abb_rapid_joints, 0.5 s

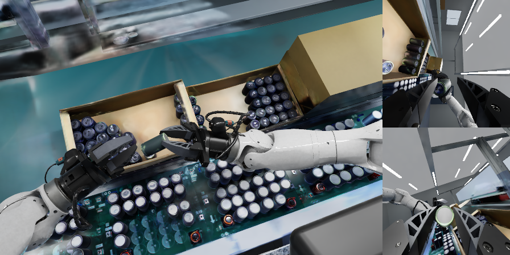R joints -50 -51 3 -97 81 -36 30, 345 116 309, 24 88 42, 92 -7 -39, 35. L joints 150 10 -104 -101 -138 33 -59, 358 197 308, 38 -92 4, 3 5 100, 53. Camera 98 129 834, 44 -14 -89, -31 -95 0
T_ROB_R: MoveAbsJ [-49.8,-51.3,3.4,-96.7,81.4,-36.1,30.4], vmax, fine, tool0;
T_ROB_R: g_MoveTo 34.8;
T_ROB_L: MoveAbsJ [150.1,9.7,-104.3,-101.3,-137.6,33.0,-59.2], vmax, fine, tool0;
T_ROB_L: g_MoveTo 52.5;

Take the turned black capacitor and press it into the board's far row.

T_ROB_R: MoveAbsJ [-45.9,-48.5,0.2,-100.7,73.9,-29.3,24.0], vmax, fine, tool0;
T_ROB_R: g_MoveTo 0.0;
T_ROB_L: MoveAbsJ [147.5,13.9,-106.0,-96.5,-129.0,32.2,-57.8], vmax, fine, tool0;
